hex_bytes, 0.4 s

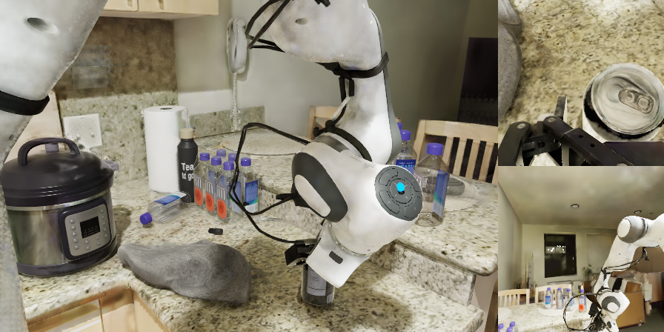R 134 413 694, -15 70 70, 98 1 20, 88. Camera 495, 0 29 96, 100 0 0

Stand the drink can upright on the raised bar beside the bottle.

7FD7FA8068037F97FD9D6
